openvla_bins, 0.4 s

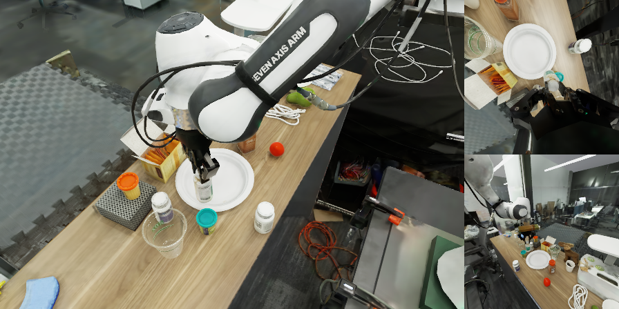R -70 41 702, 1 67 74, 54 62 -57, 27. Camera 723, 0 -66 -75

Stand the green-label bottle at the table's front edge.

196 112 143 128 174 181 0
